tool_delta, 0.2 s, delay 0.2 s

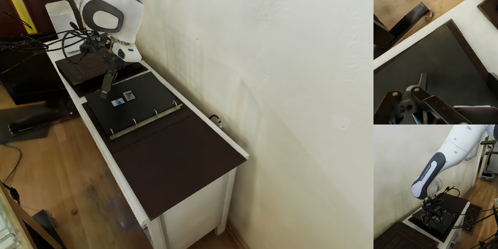R -315 524 729, -43 89 -18, -6 16 98, 80. Camera 570, -2 69 72, 100 3 0

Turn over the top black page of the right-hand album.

R510476470498501503499
